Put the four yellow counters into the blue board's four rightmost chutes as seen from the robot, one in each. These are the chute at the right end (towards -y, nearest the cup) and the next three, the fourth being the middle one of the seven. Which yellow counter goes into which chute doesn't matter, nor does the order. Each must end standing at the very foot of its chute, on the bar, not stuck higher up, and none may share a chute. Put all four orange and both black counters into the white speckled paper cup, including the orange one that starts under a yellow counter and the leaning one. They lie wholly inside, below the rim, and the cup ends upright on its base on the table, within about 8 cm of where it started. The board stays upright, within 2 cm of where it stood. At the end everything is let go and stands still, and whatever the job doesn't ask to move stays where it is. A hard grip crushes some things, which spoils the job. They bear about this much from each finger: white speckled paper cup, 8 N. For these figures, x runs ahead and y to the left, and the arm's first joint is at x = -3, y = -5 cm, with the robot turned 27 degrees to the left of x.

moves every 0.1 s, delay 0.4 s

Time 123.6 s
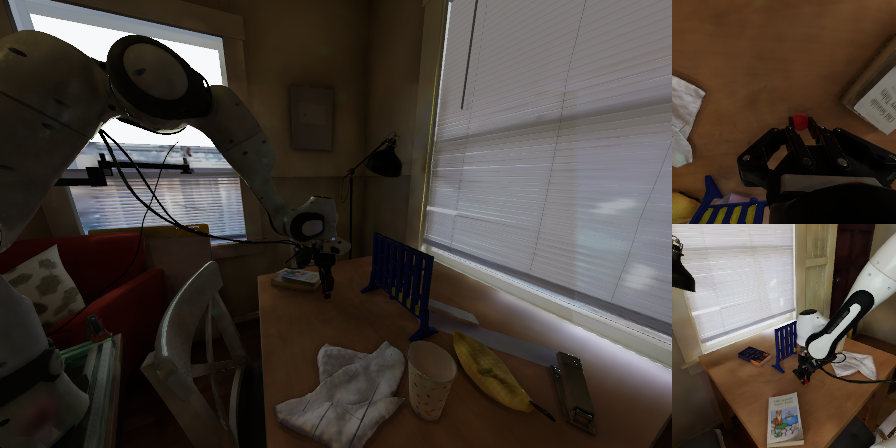C514 R488607406501600500471500596030e416468348

R513478460500498503490
R514478460500498503490
R515478460501498503490
R515479461501498503490
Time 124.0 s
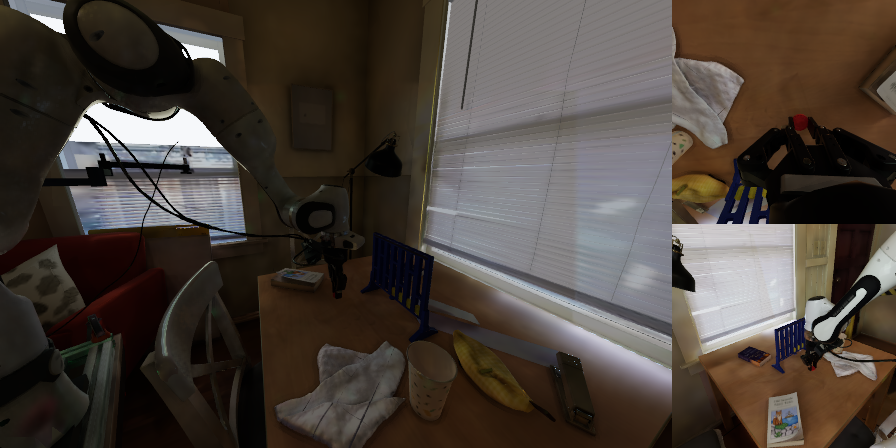C514 R498598392501600500471500596030e417462340

R516479461501498503490
R517479462501498503490
R518480464501498503490
R519480465502498503490
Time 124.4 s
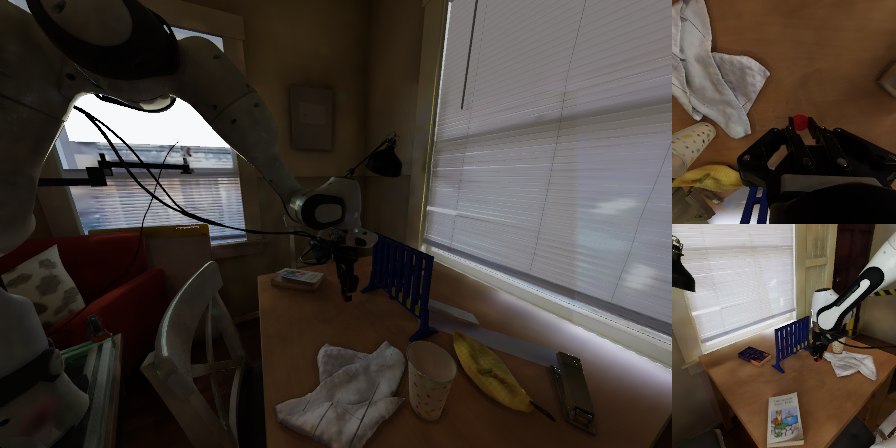C514 R504593381502600499471501596030e417460335

R520481465502498503490
R520482466502498503490
R521483466502498503490
R521483466502498503490
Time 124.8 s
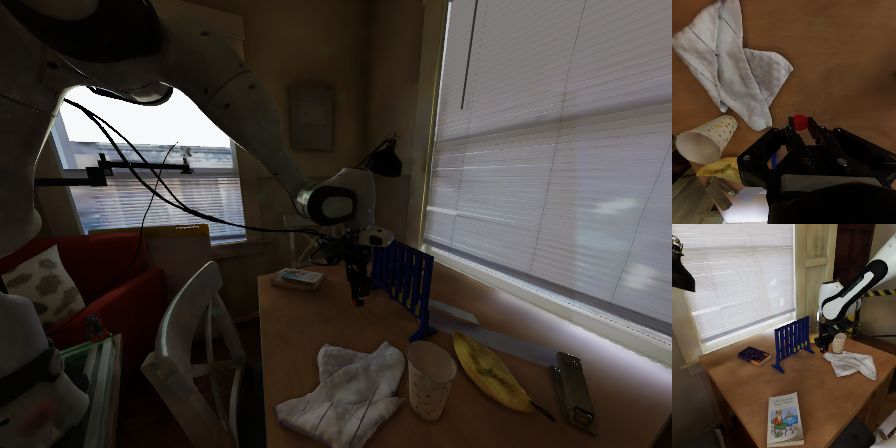C514 R511588369502600499471502596030e418459330

R522484467503498503490
R523486467503499503490
R524488466503499503490
R525491467503498503490
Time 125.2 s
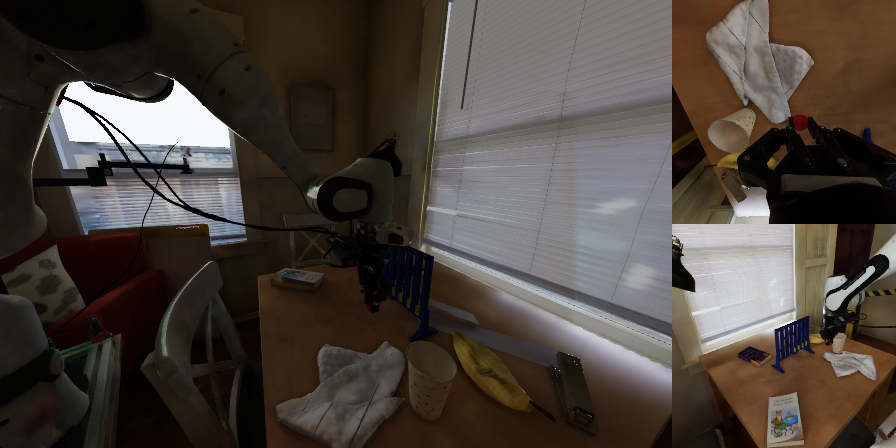C514 R520583356502600498471503596030e420458326

R527495467503498503490
R528498467503498503490
R529501467502498502490
R526511471502498502490
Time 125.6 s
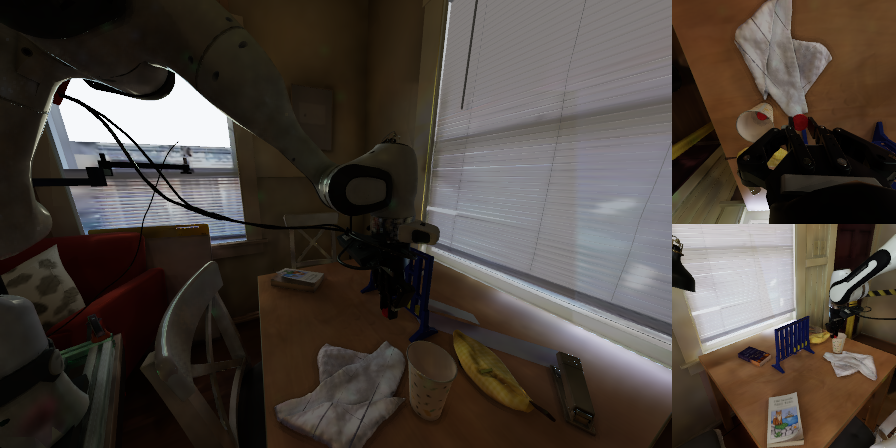C514 R527578344501600498471502596030e422459322

R523518477503498502490
R518522483503498503490
R516522487503498503490
R513516493503498502490
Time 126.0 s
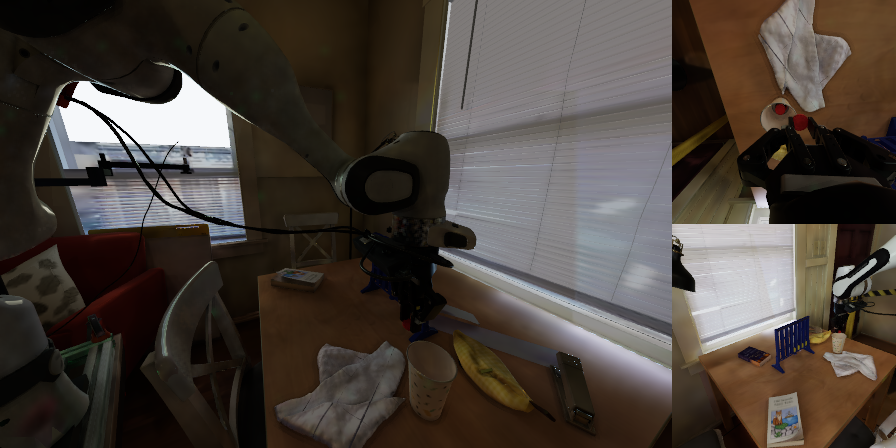C514 R535577332502600498471503596030e426461320

R509515498503498502490
R506513502503498501490
R504513504504499501490
R504512504504499501490
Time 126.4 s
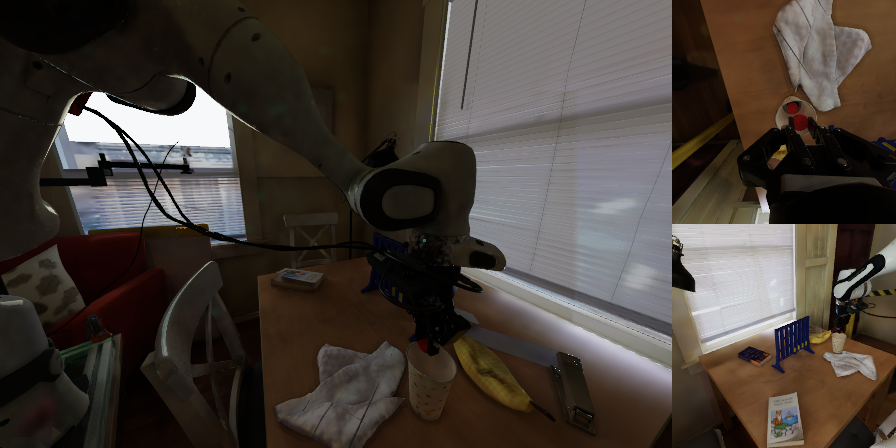C514 R539582326500600497471503596030e430465319

R504512504504499501490
R505512503504498500490
R505513503504498500490
R505510503503498500490
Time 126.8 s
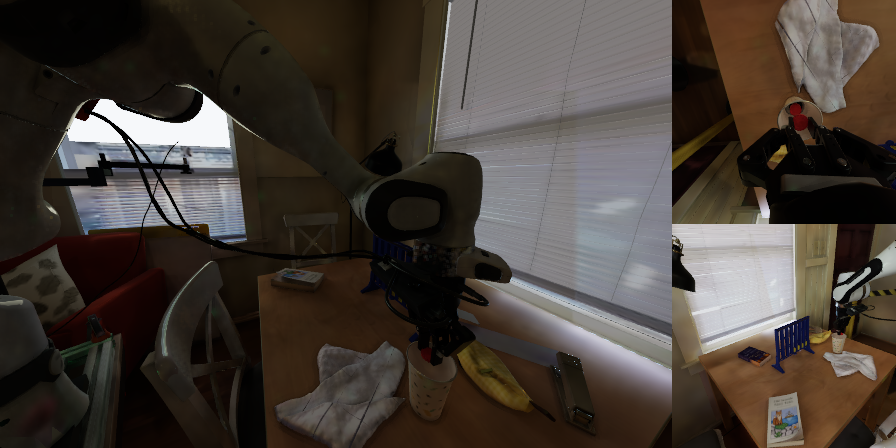C514 R540586326499600497471502596030e432468319

R505508503503499500490
R505505504504499499490
R505503504504499499490
R505502504504499499490
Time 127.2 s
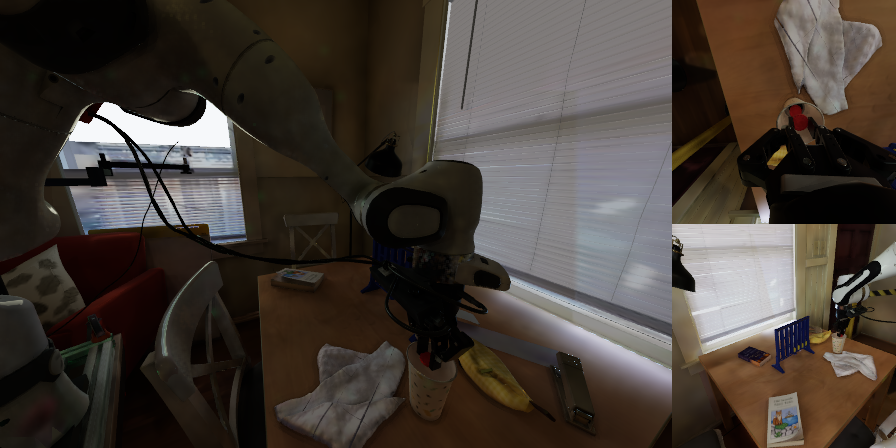C514 R539588326499600497471502596030e433469319

R504503503504499500490
R503503503503499500490
R503502502
R502502502
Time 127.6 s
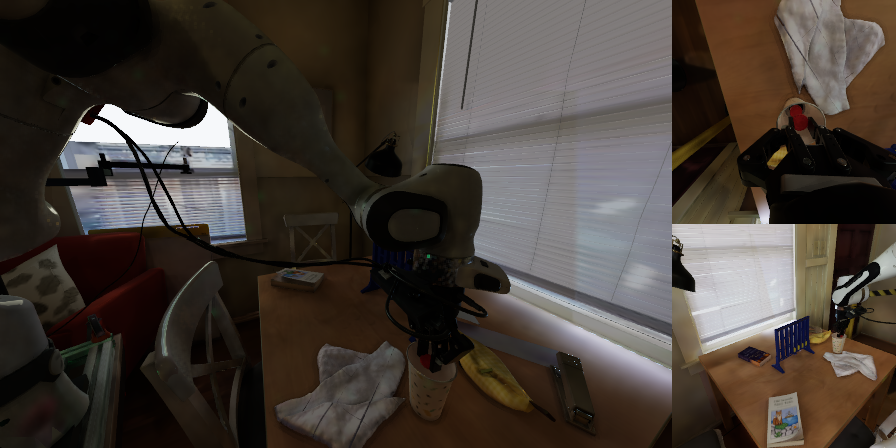C514 R540589326499600498471502596030e434469319

R501500502
hold
hold
hold
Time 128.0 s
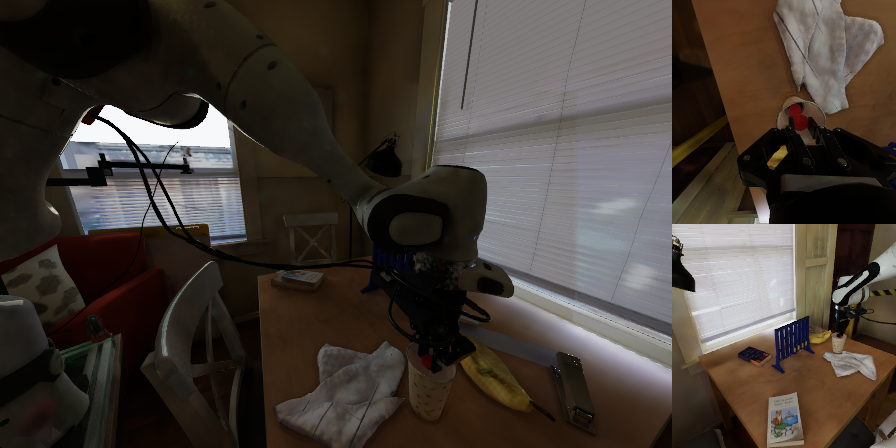C514 R541590326499600500470499595030e434470318

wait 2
R499500500500500500516
R499500500500500500516
R499500500500500500516
R499500500500500500509
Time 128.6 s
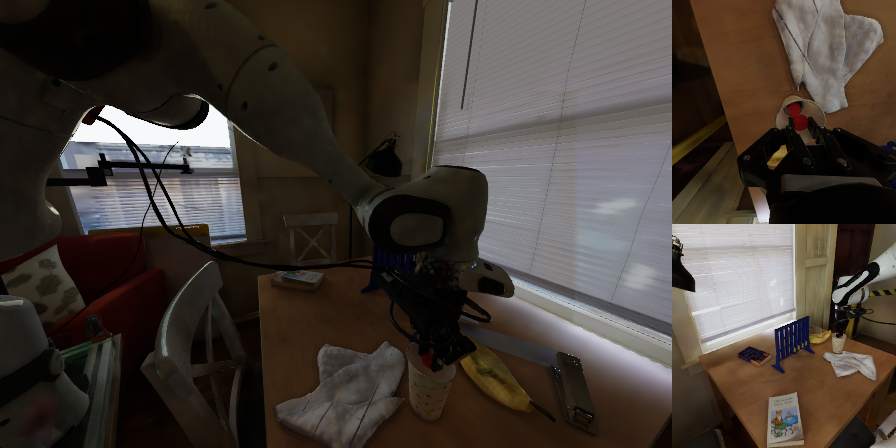C514 R541590327499600501470499595030e434470318

R499491500
R499483499
R499467499
R497453499
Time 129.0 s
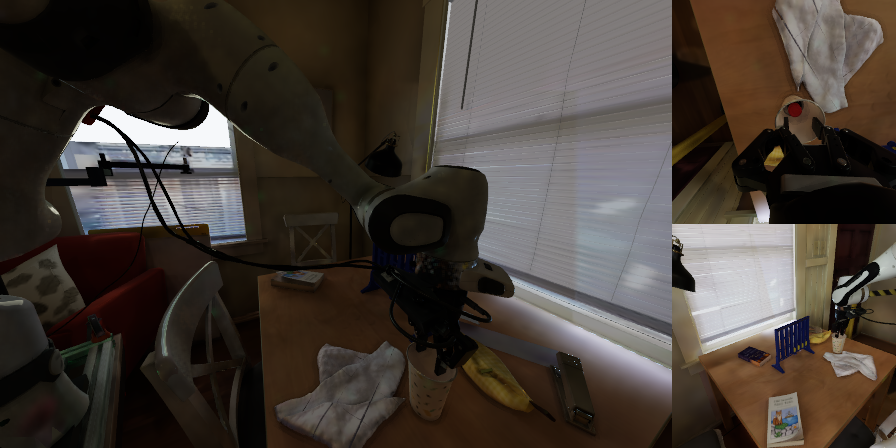C514 R541590327499600501470499595046e434470318

R495439498
R493430497
R492447495
R492468494498500502500
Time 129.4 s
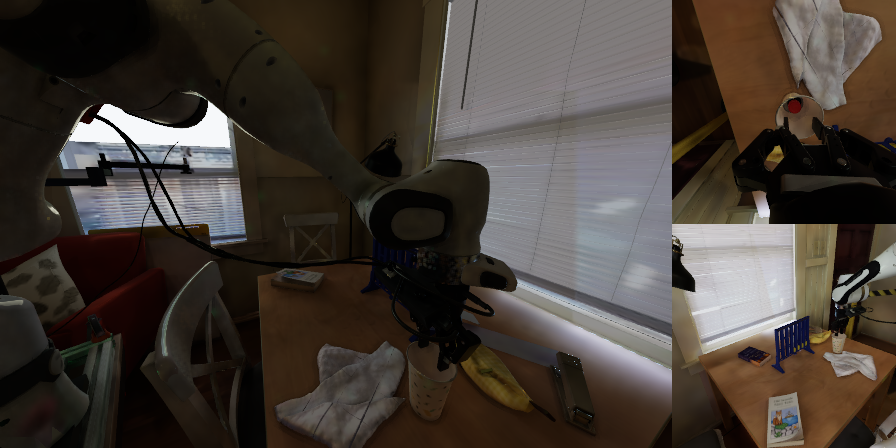C514 R542584327501600501470499595047e433468318

R492488493497500502500
R492499492496500503500
R493502492496500503500
R493501492496500502500
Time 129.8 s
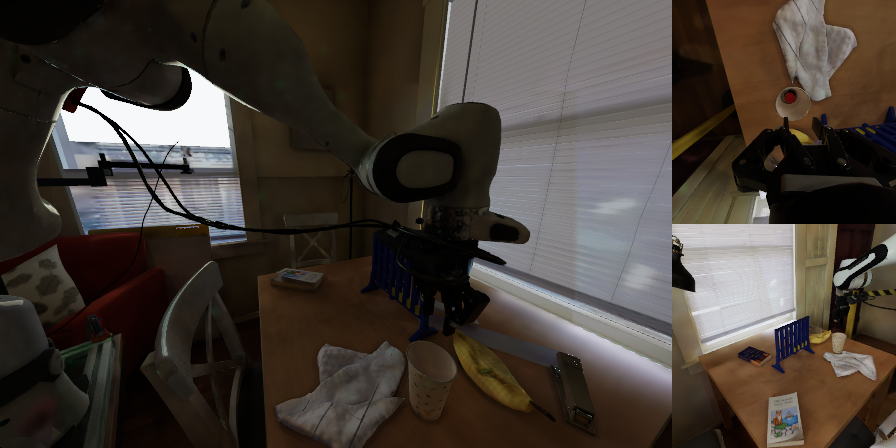C514 R543567329501600503469497595047e429463317

R496500494497501501500
R497500497
R497500499
R498500501
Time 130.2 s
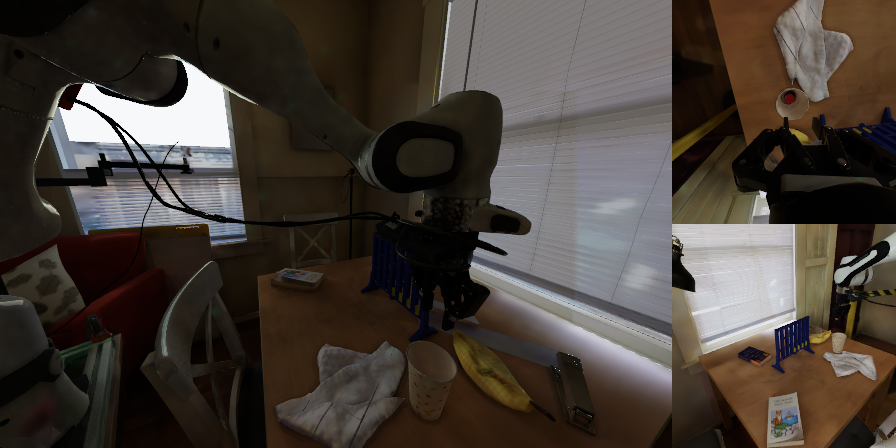C514 R542567328500600502469498595047e428463316

R498500501
hold
hold
hold
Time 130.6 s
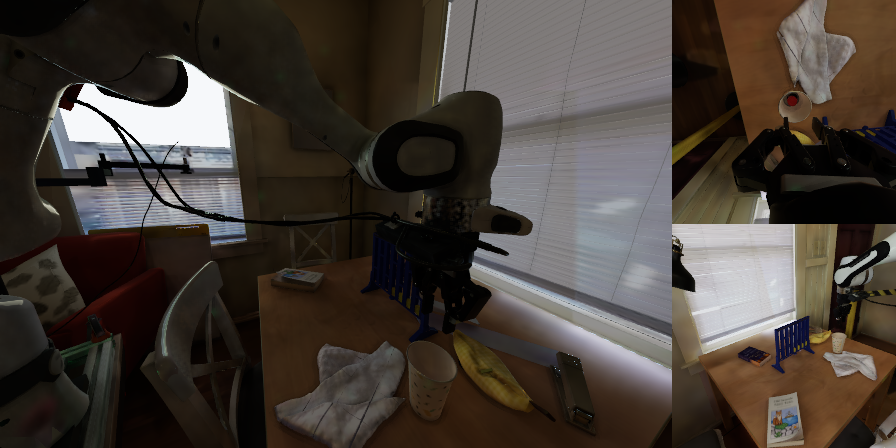C514 R541567326499600500469500595047e428462317

hold
hold
hold
hold
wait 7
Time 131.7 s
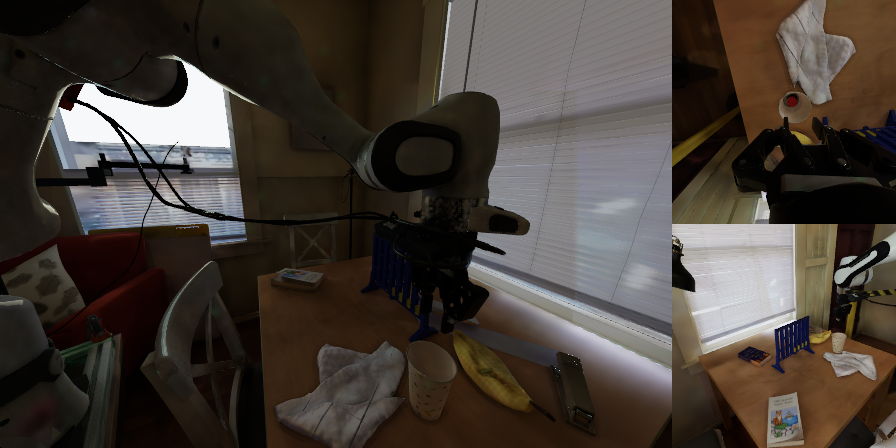C514 R541567326499600500470500595046e427462317

hold
hold
hold
hold
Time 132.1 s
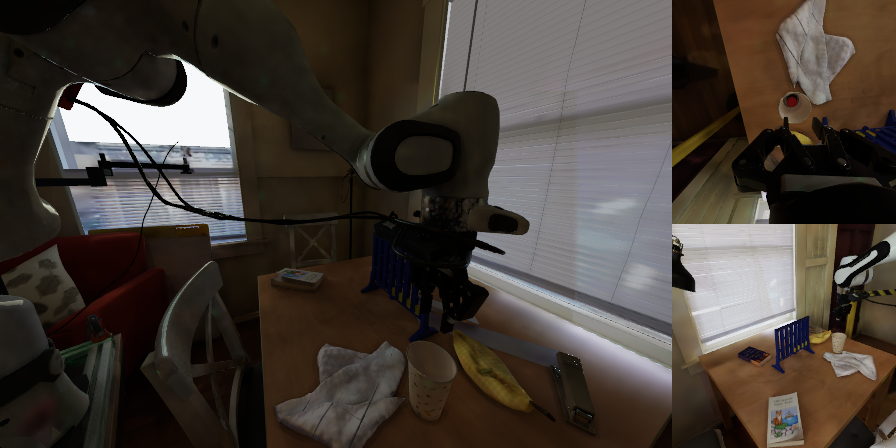C514 R541567326499600500470500595046e427462317

hold
hold
hold
hold
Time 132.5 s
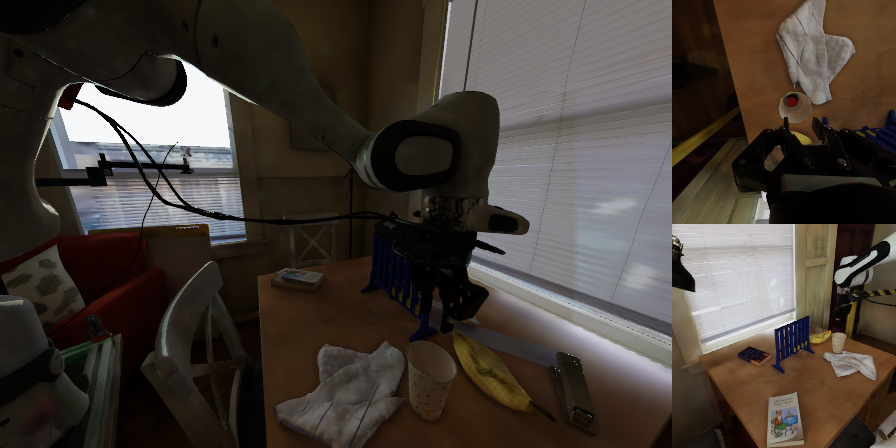C514 R541567326499600500470500595046e427462317

hold
hold
hold
hold
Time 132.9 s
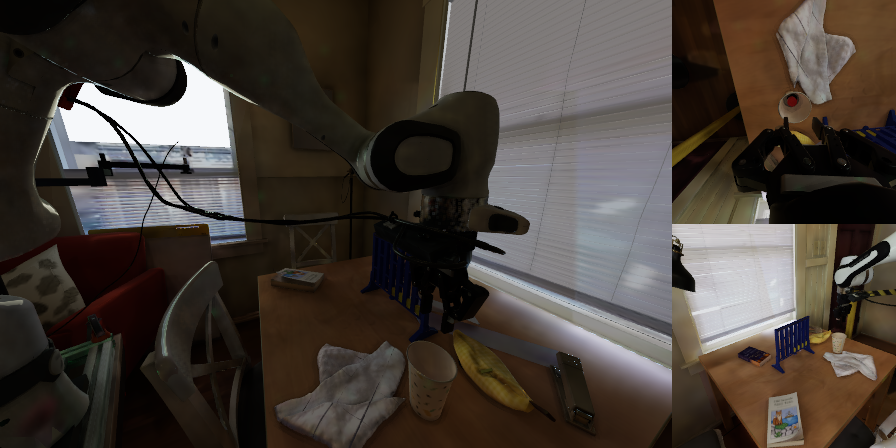C514 R541567326500600500470500595046e427462317

done
